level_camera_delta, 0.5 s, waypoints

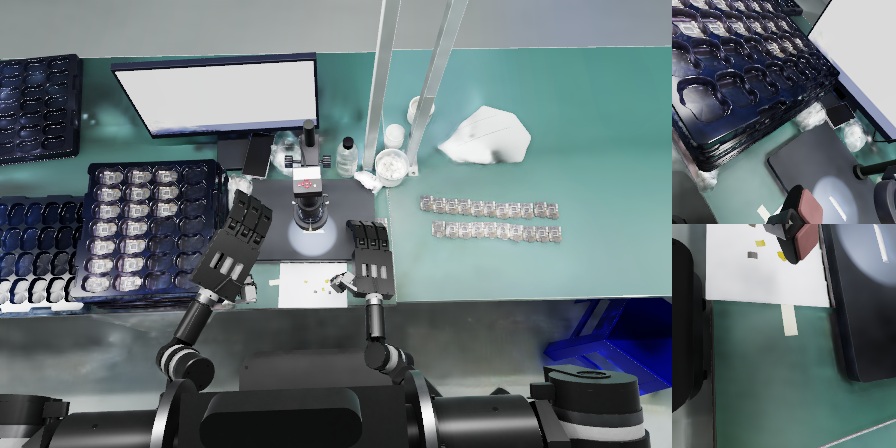R 46 1425 379, -81 28 51, 57 56 60, 117, tips -36 85 167, 68 209 226, 65 237 201, 66 256 168. L -228 1204 356, 67 70 26, 32 4 -95, 118, tips -31 -92 165, 54 -217 211, 51 -244 186, 49 -262 153. Camera 1466, 1 94 34, 100 -1 0

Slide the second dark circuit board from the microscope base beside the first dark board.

R506501500500500500500t500500500i500500500m500500500r500500500 L500500500500500500499t500500500i500500500m500500500r500500500
